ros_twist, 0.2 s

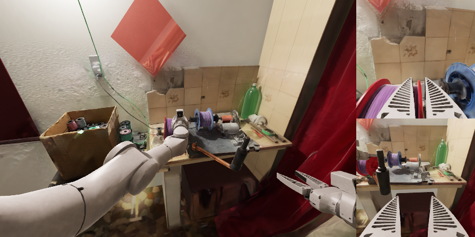R 297 -421 143, 93 15 -35, 16 -99 -1, 76. L 748 22 186, 99 2 -16, 2 -100 1, 29. Base. Camera -118 27 613, 89 0 -45, 0 -100 0

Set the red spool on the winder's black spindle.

right_twist: {linear: {x: 0.000, y: 0.000, z: 0.000}, angular: {x: 0.00, y: 0.00, z: 0.00}}
right_gripper: {position: 0.077}
left_twist: {linear: {x: 0.009, y: 0.041, z: -0.010}, angular: {x: 0.04, y: 0.01, z: 0.03}}
left_gripper: {position: 0.028}
cmd_vel: {linear: {x: 0.000, y: 0.000}, angular: {z: 0.00}}
